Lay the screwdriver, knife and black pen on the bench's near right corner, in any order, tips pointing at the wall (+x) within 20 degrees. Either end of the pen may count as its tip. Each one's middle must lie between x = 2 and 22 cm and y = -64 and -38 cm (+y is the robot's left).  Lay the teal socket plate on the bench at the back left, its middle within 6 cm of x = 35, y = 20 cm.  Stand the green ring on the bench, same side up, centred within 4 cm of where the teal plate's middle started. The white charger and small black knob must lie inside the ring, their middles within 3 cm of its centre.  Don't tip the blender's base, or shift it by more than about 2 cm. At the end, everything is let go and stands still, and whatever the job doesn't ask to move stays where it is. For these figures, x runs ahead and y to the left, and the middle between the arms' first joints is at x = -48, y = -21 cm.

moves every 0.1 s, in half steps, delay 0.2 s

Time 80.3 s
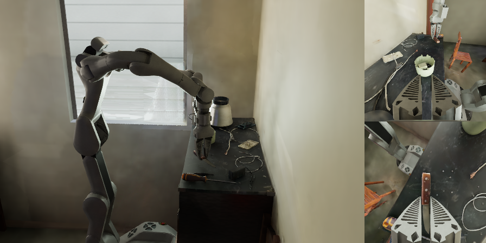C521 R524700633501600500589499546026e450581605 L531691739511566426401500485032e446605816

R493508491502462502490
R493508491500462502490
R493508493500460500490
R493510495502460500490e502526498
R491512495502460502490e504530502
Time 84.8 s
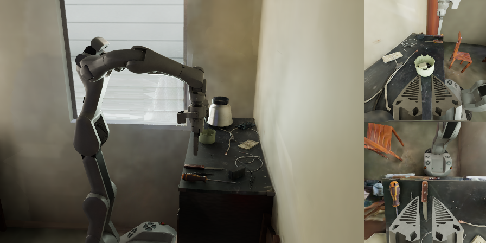C521 R514690629500600501513499599040e448578603 L531691739511566426401500485032e446605816

hold
hold
hold
hold
hold
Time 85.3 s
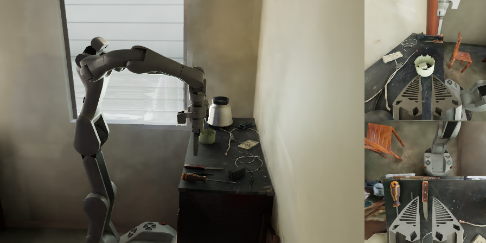C521 R515690628500600501513499599040e448578603 L531691739511566426401500485032e446605816

hold
hold
hold
hold
hold
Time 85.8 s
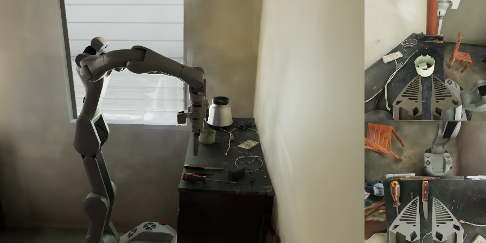C521 R515689628500600501513500599040e448578603 L531691739511566426401500485032e446605816

hold
hold
hold
hold
hold
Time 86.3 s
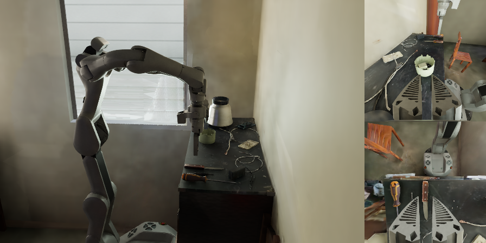C521 R515689628500600501513500599040e448578603 L531691739511566426401500485032e446605816

done
